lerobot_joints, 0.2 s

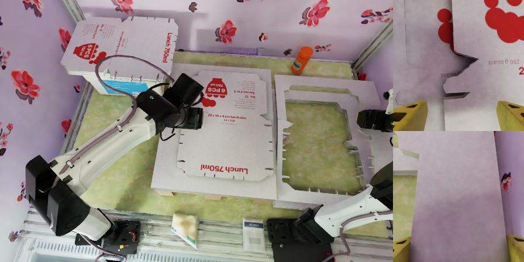R joints -47 104 74 -28 -22 -35, 351 -594 106, 60 -10 -79, -10 -99 5, 70. L joints -41 98 87 -52 -9 -31, 331 46 171, 43 -17 -89, -17 -98 11, 58. Camera -6 10 803, 41 1 -91, -1 -100 -2
{"right_j1.pos": -47.5, "right_j2.pos": 104.2, "right_j3.pos": 74.0, "right_j4.pos": -28.1, "right_j5.pos": -22.2, "right_j6.pos": -35.3, "right_grip.pos": 75, "left_j1.pos": -41.4, "left_j2.pos": 98.3, "left_j3.pos": 86.6, "left_j4.pos": -51.6, "left_j5.pos": -9.1, "left_j6.pos": -30.7, "left_grip.pos": 62}

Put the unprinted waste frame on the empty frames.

{"right_j1.pos": -48.3, "right_j2.pos": 107.3, "right_j3.pos": 68.5, "right_j4.pos": -21.2, "right_j5.pos": -23.1, "right_j6.pos": -36.8, "right_grip.pos": 31, "left_j1.pos": -41.7, "left_j2.pos": 98.4, "left_j3.pos": 86.7, "left_j4.pos": -50.6, "left_j5.pos": -9.3, "left_j6.pos": -31.0, "left_grip.pos": 62}
